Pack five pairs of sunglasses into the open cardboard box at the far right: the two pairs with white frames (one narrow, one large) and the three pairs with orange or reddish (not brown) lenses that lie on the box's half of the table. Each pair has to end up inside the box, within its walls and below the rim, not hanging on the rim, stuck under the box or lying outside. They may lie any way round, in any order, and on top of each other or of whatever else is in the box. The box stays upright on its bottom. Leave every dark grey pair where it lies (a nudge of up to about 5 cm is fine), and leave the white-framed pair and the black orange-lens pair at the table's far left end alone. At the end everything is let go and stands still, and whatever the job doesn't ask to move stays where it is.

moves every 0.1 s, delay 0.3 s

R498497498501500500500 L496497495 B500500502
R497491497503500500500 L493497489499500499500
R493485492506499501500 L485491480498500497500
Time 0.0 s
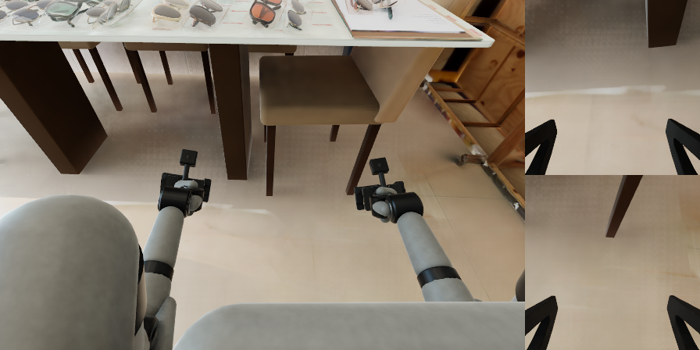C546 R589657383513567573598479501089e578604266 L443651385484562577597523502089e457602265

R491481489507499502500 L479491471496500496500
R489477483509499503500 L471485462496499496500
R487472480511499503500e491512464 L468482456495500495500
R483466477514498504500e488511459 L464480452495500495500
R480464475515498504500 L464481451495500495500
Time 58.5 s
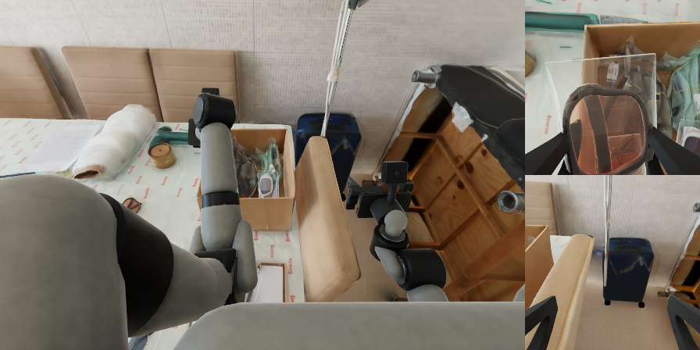C546 R565616359500519598600496501089e565611226 L472615395500575566600501499047e486595288

L519504499
L515505498
L506503499
L503500500
hold
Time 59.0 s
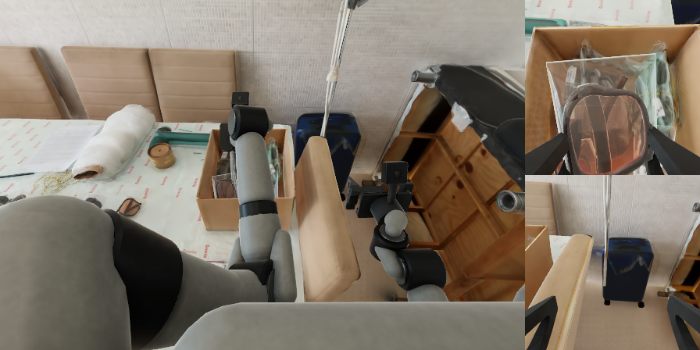C546 R565616359500519598600496501089e565611226 L488617395500572569600500500047e499595284

hold
L500506500
L500513499
L500526498497500500500
L499534498495500500500
L499540498496500500500
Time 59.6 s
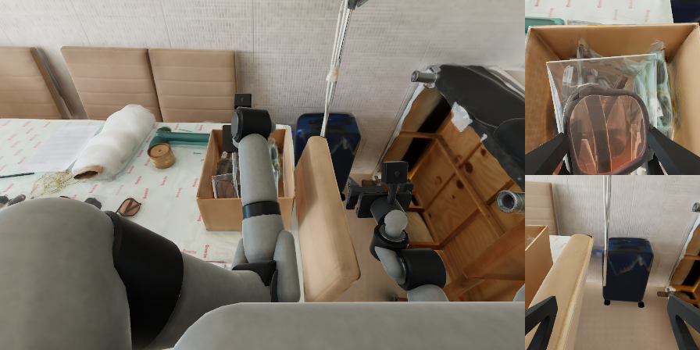C546 R565616359500519598600496501089e565611226 L489618396500572570600500500047e500595283

L500540499e492504497
L501540499e490505497
L497540498
L496531499
L499524499
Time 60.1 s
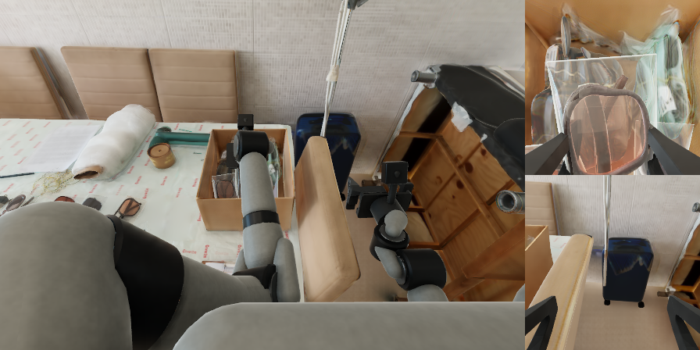C546 R565616359500519598600496501089e565611226 L490635396500575567600500499047e500596282

L499516499499500500516
L499511499499499500516e491501501
L499505500500499499511e492501501
L496501500
L498499500
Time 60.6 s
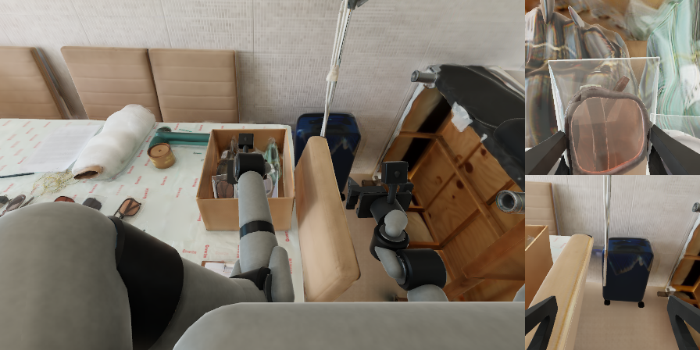C546 R565616359500519598600496501089e565611226 L490649395500576565600501500056e498597282

L498499500
L497499500
L497499500
L498500500
hold
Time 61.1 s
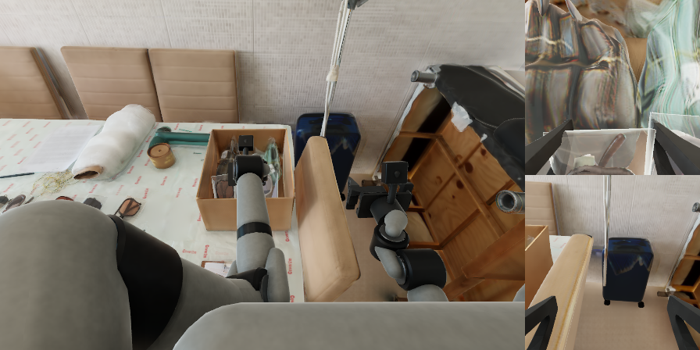C546 R565616359500519598600496501089e565611226 L490650395500576565600500500062e496598282

hold
L499498501
L499498501
hold
hold
hold
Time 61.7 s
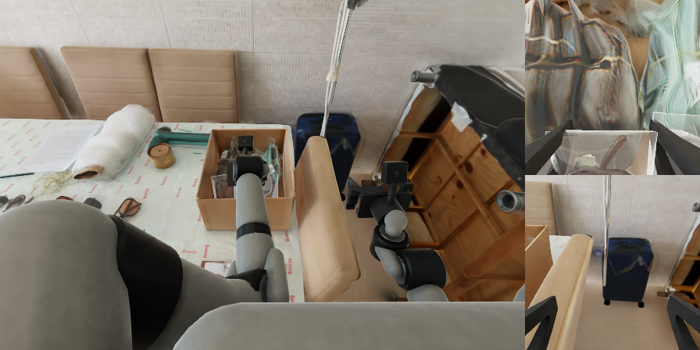C546 R565616359500519598600496501089e565611226 L489650395499576565600500500062e496598281

L500491500
L499484499499501500500
L495471497
L492462496499502500500
L477453493500502499500
L466451488
L449462483499502500500
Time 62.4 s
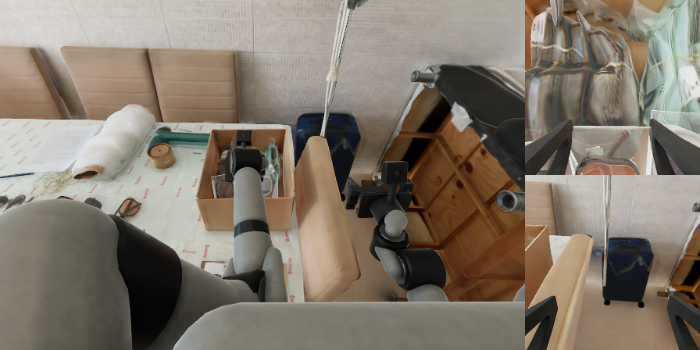C546 R565616359500519598600496501089e565611226 L488643394500576565600501499062e494599281

L442474480e445508493
L435490476498502500500
L434499475497503500500
L436509474496504500500
L437514474496504501500
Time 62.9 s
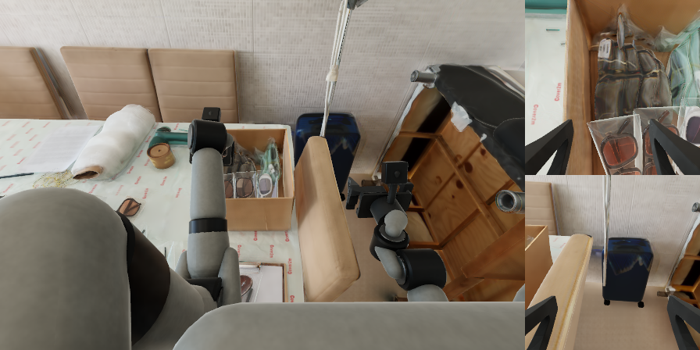C546 R565616359500519598600496501089e565611226 L467624388504576565600499495062e476601279

L439521473495505501500
L441523473494506501500
L442527473494506501505
L443531471493505501505
L445533470493505501500
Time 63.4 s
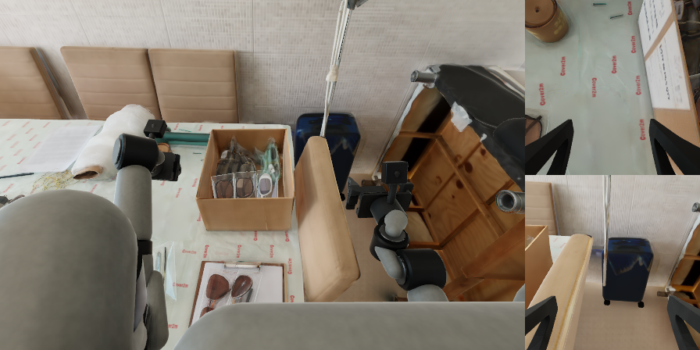C546 R565616359500519598600496501089e565611226 L434627376507579561599500489062e452602270

L446532471494505501500
L451529474496503500500
L458527477497502500500
L471520483
L478515487498501499500
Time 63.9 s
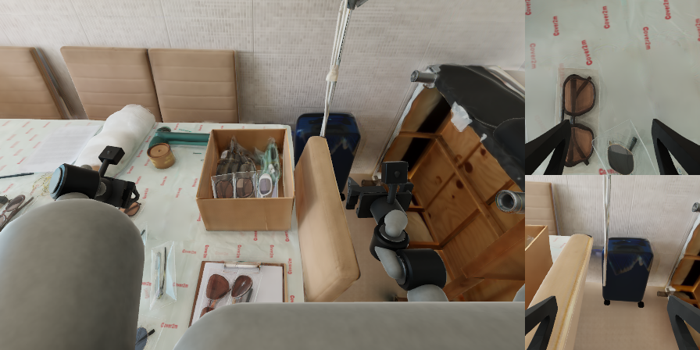C546 R565616359500519598600496501089e565611226 L405641364509584553598502480066e438598262

L486509492
L490507493
L496502497
L499501498
hold
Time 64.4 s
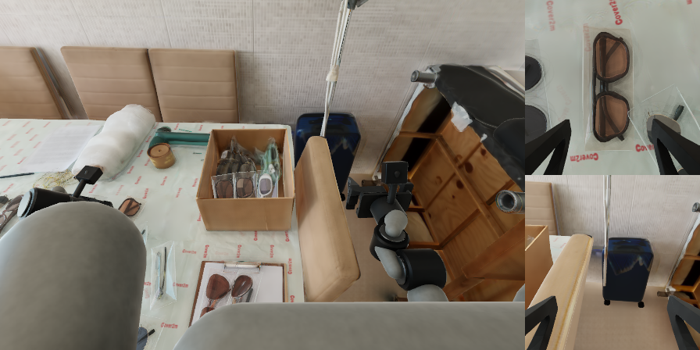C546 R565616359500519598600496501089e565611226 L392649357509586550597502478066e435596260

hold
hold
hold
hold
hold
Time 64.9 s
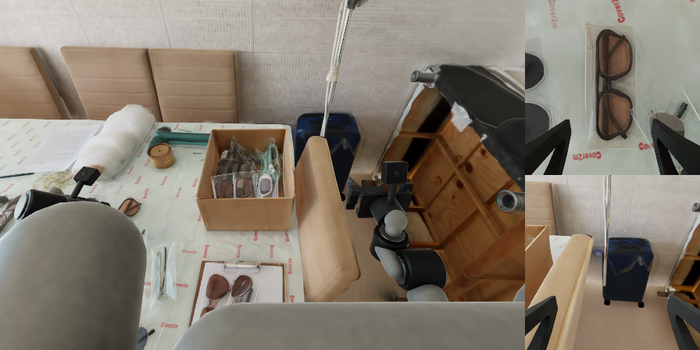C546 R565616359500519598600496501089e565611226 L391650357510586550597502478066e435595260

L502504505500500499506
L504507509500500499506
L506516514
L509525517502501499500
L506530511
L505529507
L504522506
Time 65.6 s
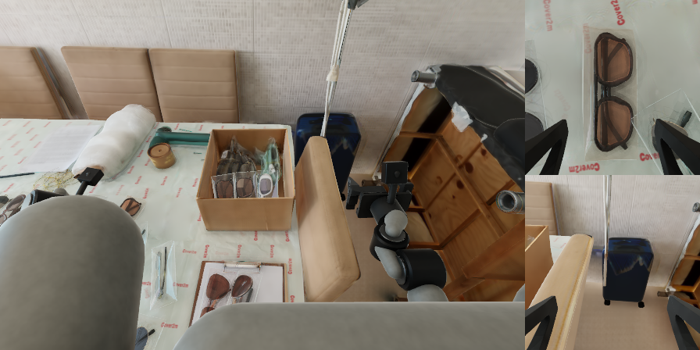C546 R565616359500519598600496501089e565611226 L392654360512585551597500477071e435595264

L503517505
L501511504
L502509503
L502507503
L502506503
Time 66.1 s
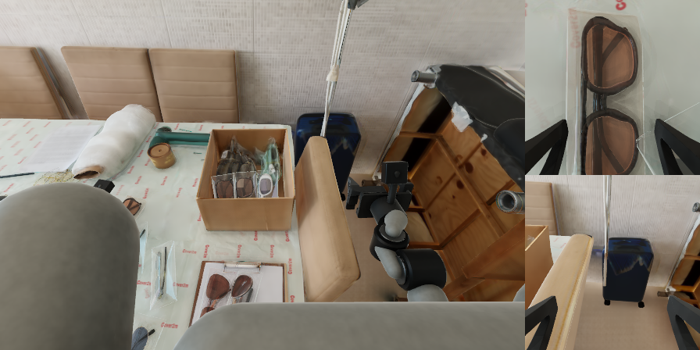C546 R565616359500519598600496501089e565611226 L393667362513585551597498477071e438593270

L502504502
L502503503
L502502502500500501495
L502501502500500501495
L502500502500500501492
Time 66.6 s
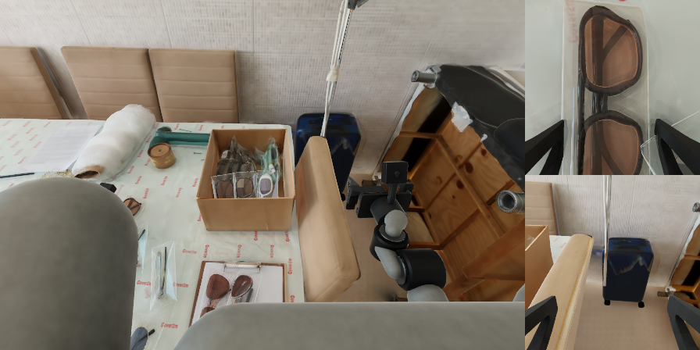C546 R565616359500519598600496501089e565611226 L392670362513585551597498478071e438592273

L502501501499500501492
L502500502500500501492
L502500502500500501492
L502500501500500500492
L501500500499500500492
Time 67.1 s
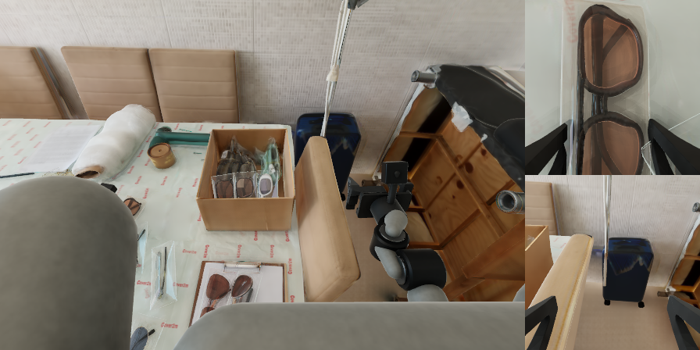C546 R565616359500519598600496501089e565611226 L393670362513585551597499478058e438592273

L501499500500500500492
L500499501500500500492
L499500499500500500492
L499499500500500500492
L500499499500500500495
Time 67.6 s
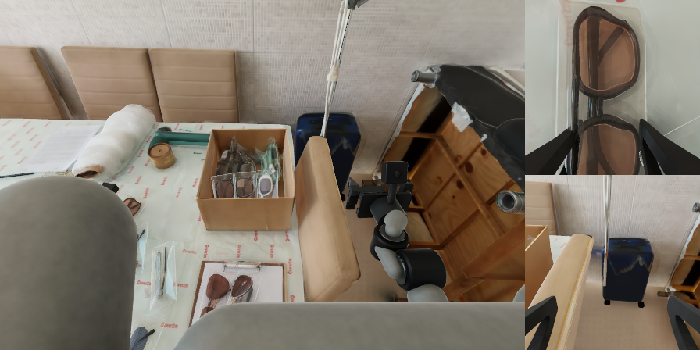C546 R565616359500519598600496501089e565611226 L393670363513585551597499477045e439592273

L501492499500500500495
L502485500500500500506
L506471501
L508461500
L519450504501499500500
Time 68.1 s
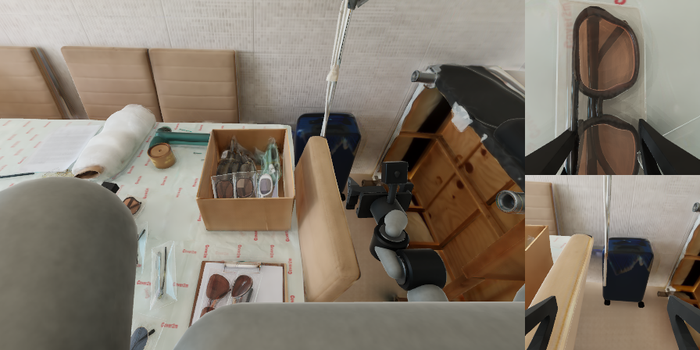C546 R565616359500519598600496501089e565611226 L394669363512585551597500477044e439593272

L528445507
L540448513501499499500
L544453516
L553461521501499500500
L555463525502498500500
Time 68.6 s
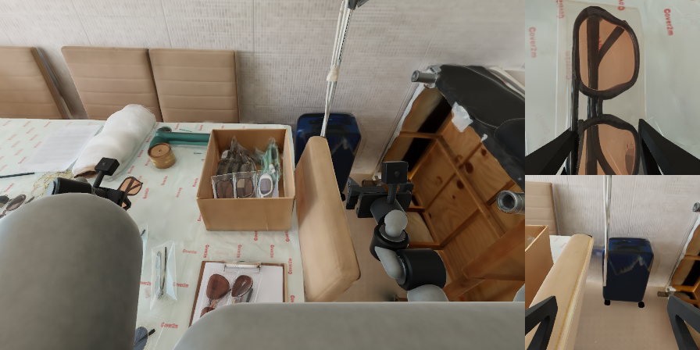C546 R565616359500519598600496501089e565611226 L403647366511584553598500480044e439597266

L558467528503498500500
L560471528503498499500
L563477528503497499500
L564481528503497499500
L566485528503497499500
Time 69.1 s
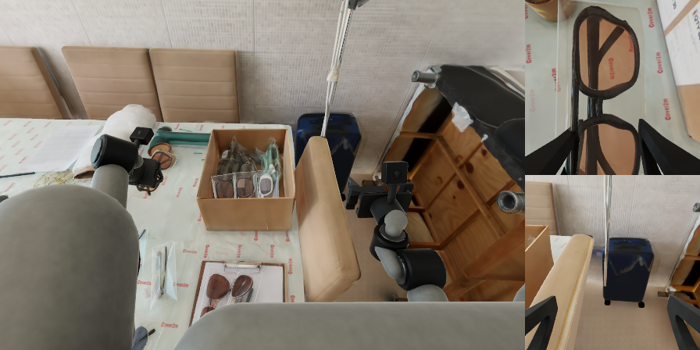C546 R565616359500519598600496501089e565611226 L429631376509584553598500483044e445597272

L566488527503496499500
L567495525503496498500
L569498523504496498500
L570500522505495498500
L572501522505495498500
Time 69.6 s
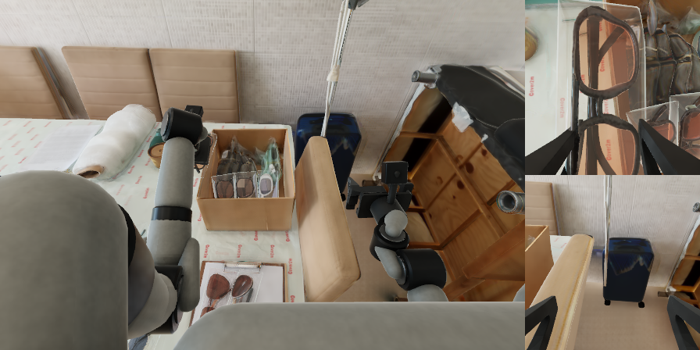C546 R565616359500519598600496501089e565611226 L460624389505581558599501489044e466597284

L564506517503496498500
L556504515503497498500
L541501513502498499500
L531501510501499499500e511487507
L518500507e502492506
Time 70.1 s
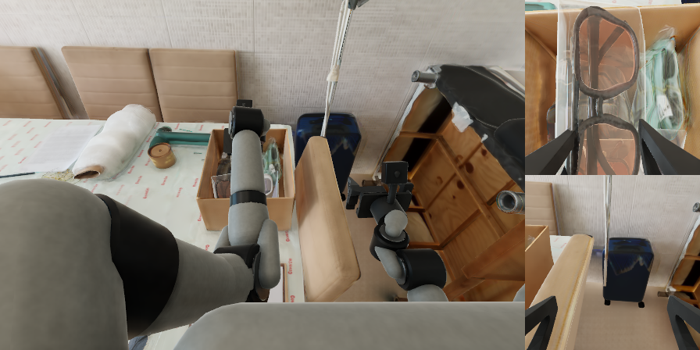C546 R565616359500519598600496501089e565611226 L491625400500577564600501498044e494592289

L511498507
L504497505
L503497503
L500497502
L500498501
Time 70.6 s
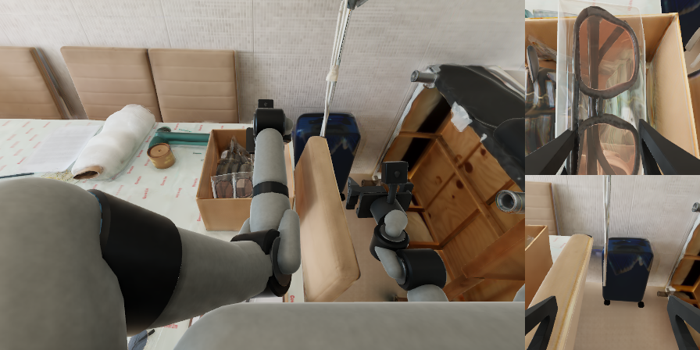C546 R565616359500519598600496501089e565611226 L503627403500577564600501499044e500588292

hold
L500498501
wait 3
L500506501499499500500
L500514501498499500500
L502526500494500500500
L501532500491500499500
L501527501495500500500
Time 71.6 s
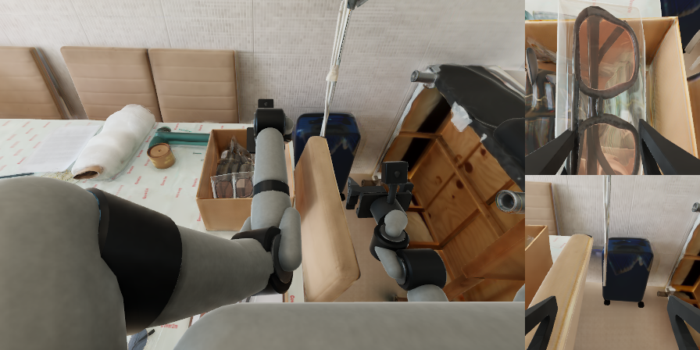C546 R565616359500519598600496501089e565611226 L503628404499577564600501500044e500586293

L503517504
L504514502500501500516e491498504
L501512500499501500516e491498504
L496505501500500501511
L498500500
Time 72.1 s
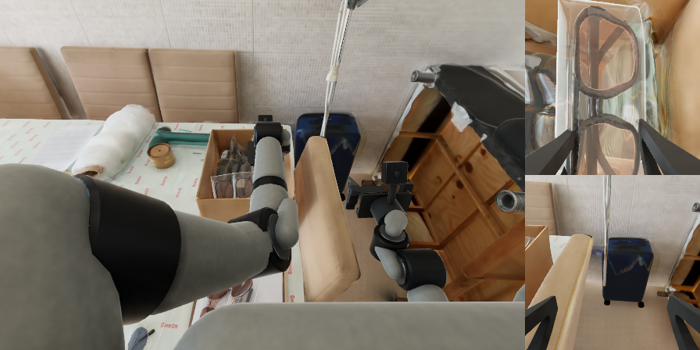C546 R565616359500519598600496501089e565611226 L504642404500582558600500501046e499582297

hold
hold
hold
hold
L498493499
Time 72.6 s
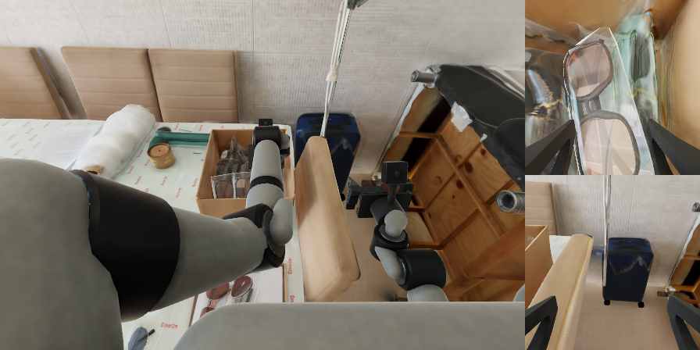C546 R565616359500519598600496501089e565611226 L504645404500582558600499501058e497582298

L497486499500499501500
L491473497500497501500
L486467494500495501500
L470464490501492501500
L457465486501491501500
L443477481500490501500
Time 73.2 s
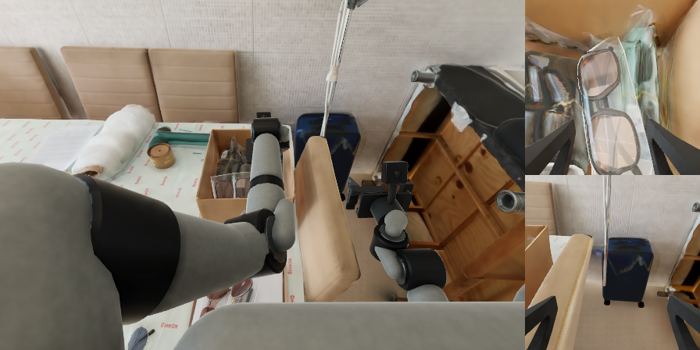C546 R565616359500519598600496501089e565611226 L501637404498581558600501503058e498583296

L437487479500490502500
L436497477499491502500
L434502475499491501500
L434506474499492501500
L436508473500493500500
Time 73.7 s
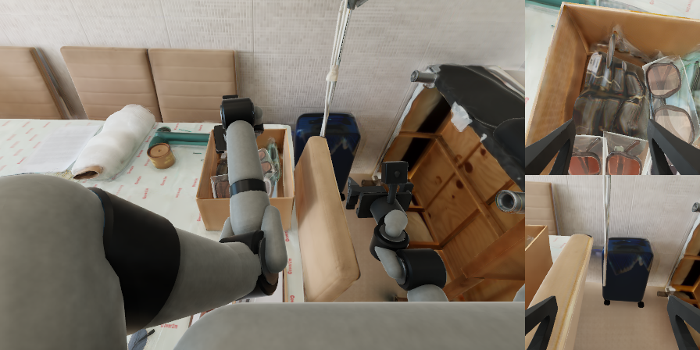C546 R565616359500519598600496501089e565611226 L477622397486580559598503520058e494590291

L438511472499493500500
L438513470498493500500
L441514470498494499500
L441514469499494499500
L442515467498495499500
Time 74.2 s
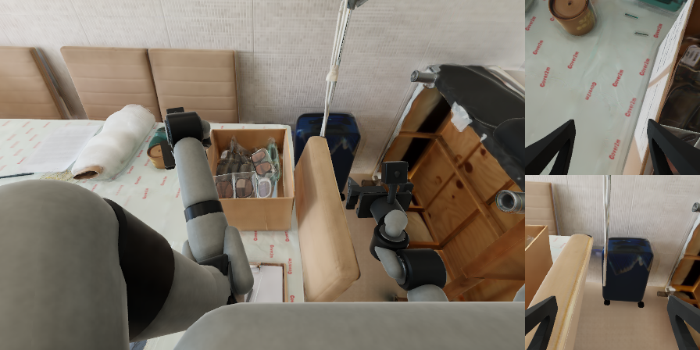C546 R565616359500519598600496501089e565611226 L444625385476579556594505534058e482598286

L444516466498495498500
L444516464498495498500
L446516464498495498500
L447517463498496499500
L447517463499496499500
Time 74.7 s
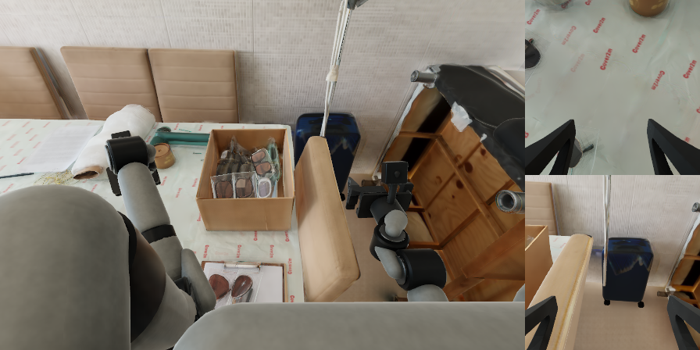C546 R565616359500519598600496501089e565611226 L415632369472581551590504544058e469602278

L448519460498496498500
L448518459498496498500
L449515459499497498500
L449514457499497499500
L451513455498497499500
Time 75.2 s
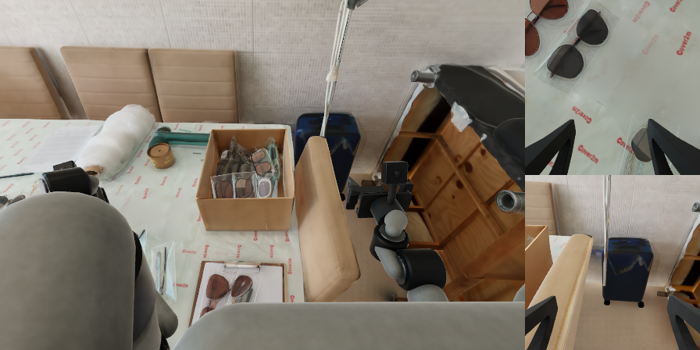C546 R565616359500519598600496501089e565611226 L388640350470583546585502552058e457603270

L452512456499497499500
L457508461499497499500
L463505465
L473502475500499499500
L478500480
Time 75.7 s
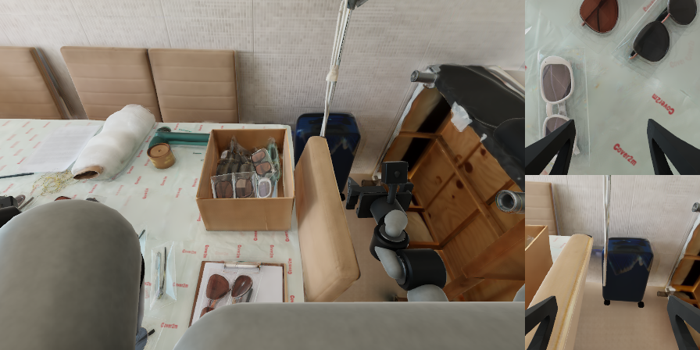C546 R565616359500519598600496501089e565611226 L363647328468585542582502558058e446601262

L487501488
L490500491
L495500494
L499499498
hold
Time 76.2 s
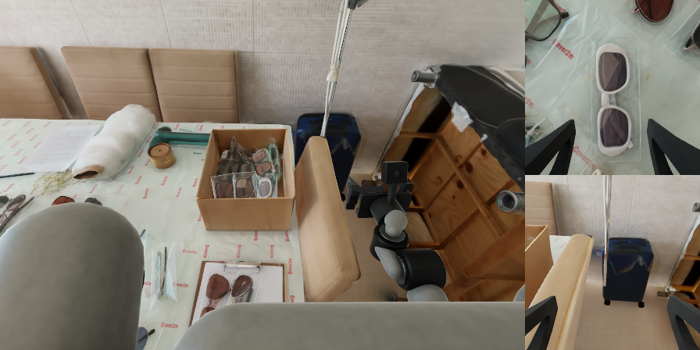C546 R565616359500519598600496501089e565611226 L351648318467585541580502560058e440599258

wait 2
L502507504500500497506
L502513507499499496506
L502525508498499496500
L501529512498500498500
L501530507
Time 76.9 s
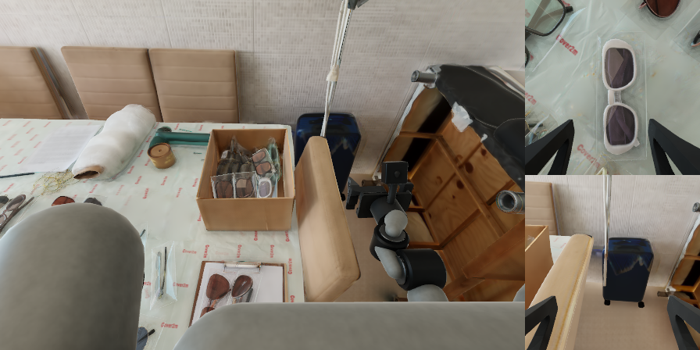C546 R565616359500519598600496501089e565611226 L351651316469587540580501560062e439598259

L501525505
L500517504
L501514504
L500508504
L501506504
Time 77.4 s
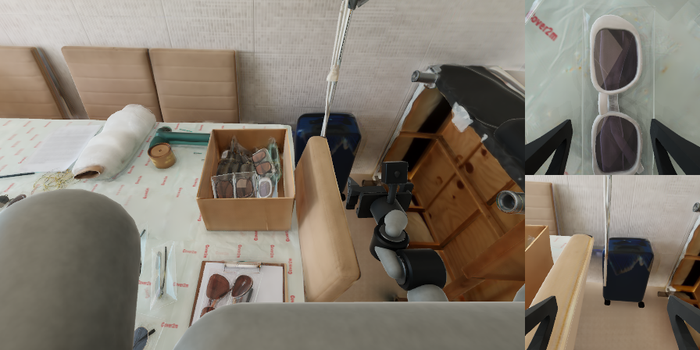C546 R565616359500519598600496501089e565611226 L351665318472588537580500561063e438595265

L499502503
L499502503
L498500502500500501495
L499499503500500501495
L499498502500500501492
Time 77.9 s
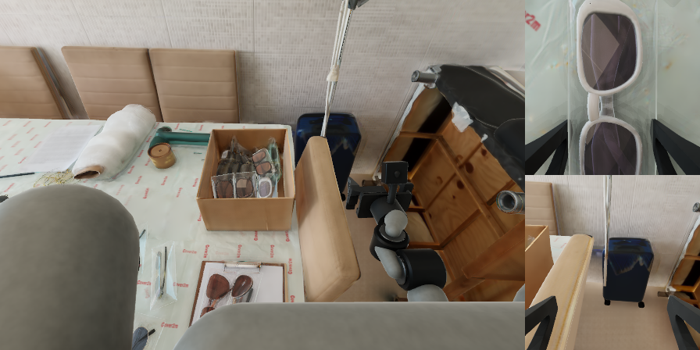C546 R565616359500519598600496501089e565611226 L352670319473589538580499561063e437594267

L500498502501500500492
L500498502501500500492
L500498502500500500492
L500498502500500500492
L500498501500500500492
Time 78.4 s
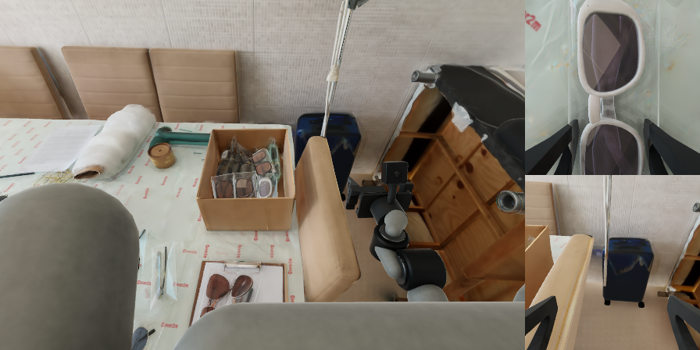C546 R565616359500519598600496501089e565611226 L351670319472588538579499561051e437593268

L500499500500500500492
L500499500500500500492
L500500500500500500492
L500499500500500500495
L501492501500502500495
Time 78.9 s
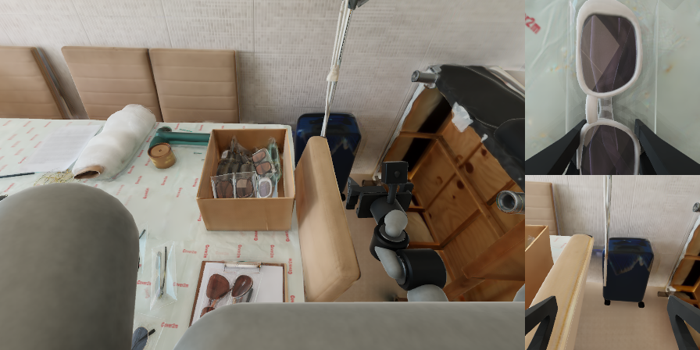C546 R565616359500519598600496501089e565611226 L351670319472588538579499561038e437593268

L502485501501503501506
L506471505502504501500
L511466503501504500500
L519458510503506500500
L525452517504507500500
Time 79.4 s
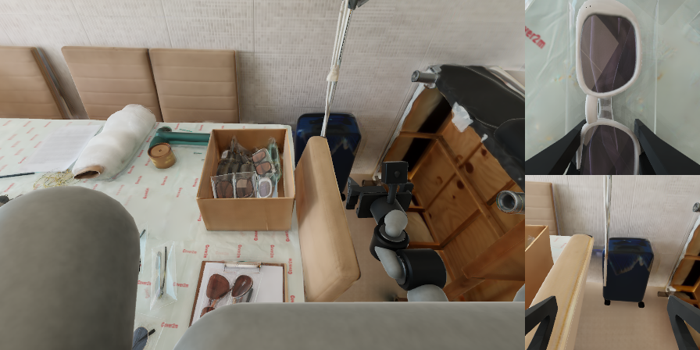C546 R565616359500519598600496501089e565611226 L351665321472587540581500558037e438595266

L535457527504508500500
L541465533504508500500
L549477539504509499500
L549482540504508499500
L550487541503508500500
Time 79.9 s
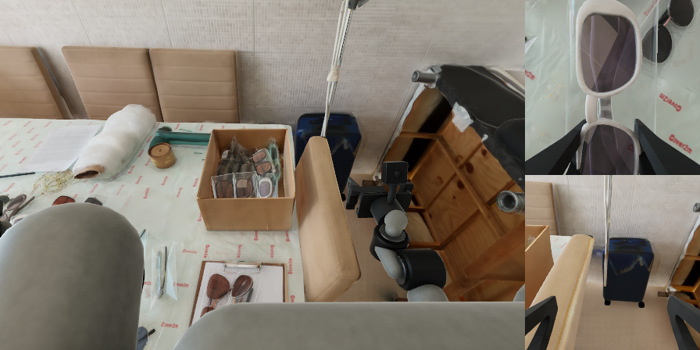C546 R565616359500519598600496501089e565611226 L363642331475584549587498548037e441600259

L549488541502507501500
L550487543502508501500
L550487543502508501500
L550487541501508501500
L551486540501508501500
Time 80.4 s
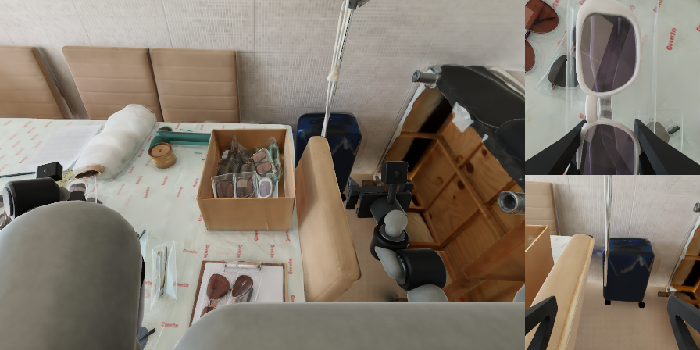C546 R565616359500519598600496501089e565611226 L389636352484581556594495533037e448602263

L552483538501508502500
L553482537501508502500
L555481534501507501500
L555481532500506501500
L557483530500506501500
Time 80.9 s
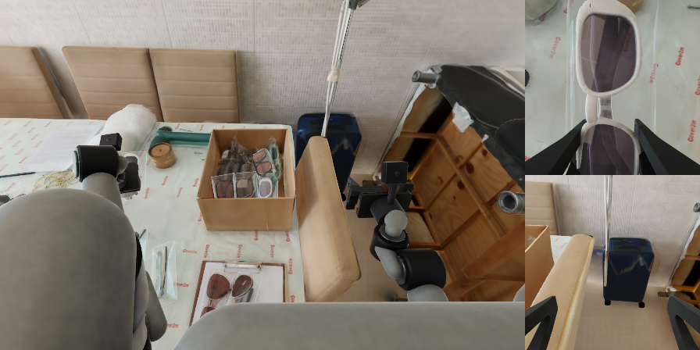C546 R565616359500519598600496501089e565611226 L415631372492581559598497518037e454601273

L558484529500506501500
L559489526500505501500
L561492525500504500500
L563496524500503500500
L563500524501503500500
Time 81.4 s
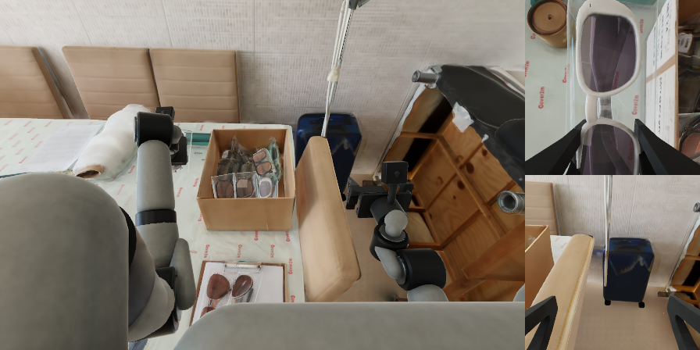C546 R565616359500519598600496501089e565611226 L444623388497580560600500506037e464597283

L557503522501503500500
L549505519
L536504515501501500500
L530502512e514491507
L518502508
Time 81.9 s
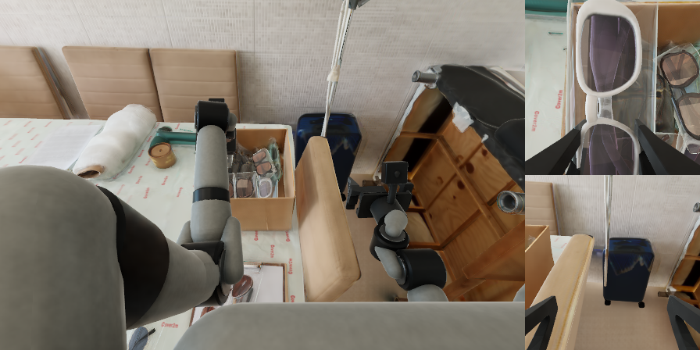C546 R565616359500519598600496501089e565611226 L473625398499580560600501501037e480593291

L514503505
L508499504
L503497502
L499497501
L499498501
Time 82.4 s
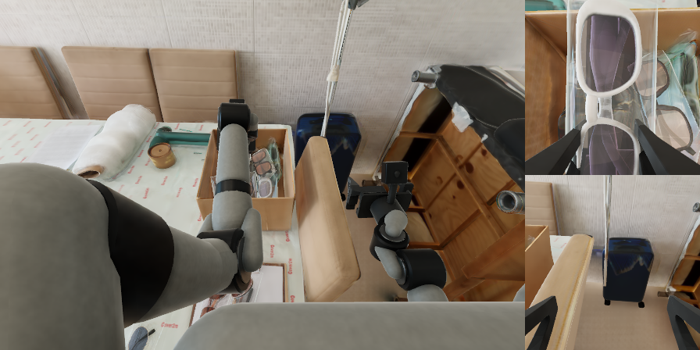C546 R565616359500519598600496501089e565611226 L484627402500580560600501499037e487590294

hold
L499498501
L499498501
L499498501
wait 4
L500507500497500500500
L500514500495500500500
L499524501490500499500
L499530501487500499500
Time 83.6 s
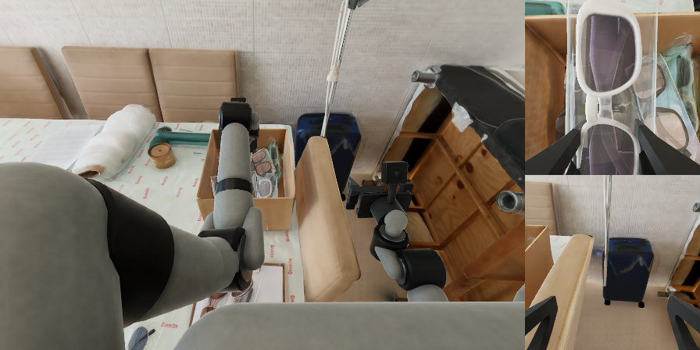C546 R565616359500519598600496501089e565611226 L485627403500580560600501499037e487588295

L500526502492501500500
L503520504
L501516502500500500516
L499516498499499500516
L500506499500500500511
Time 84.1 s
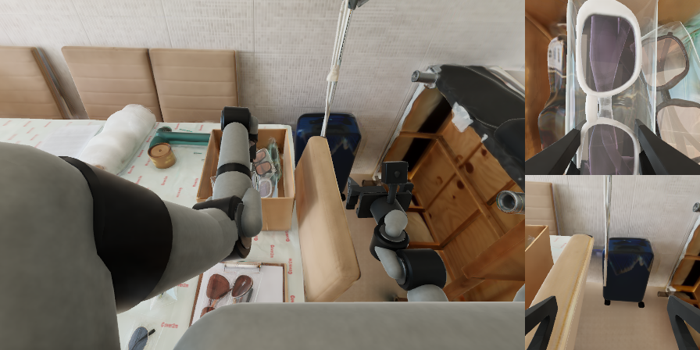C546 R565616359500519598600496501089e565611226 L484640403500587549600500499037e486580301

hold
hold
L500501498
hold
hold
